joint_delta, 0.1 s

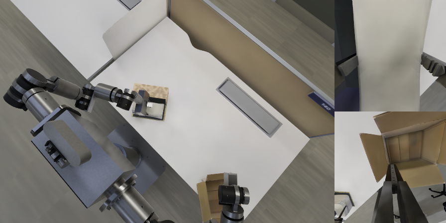R joints 148 -40 43 101 72 -110 -91, 334 -542 240, 1 0 -100, -75 -67 -1, 0. L joints -105 -104 153 -84 -5 88 -11, 366 94 65, 15 -22 -96, -81 -59 1, 78. Camera 216 -236 1354, 17 17 -97, 71 -71 0

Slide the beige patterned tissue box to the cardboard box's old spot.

R514506479505506509512500 L500501500500500500500501
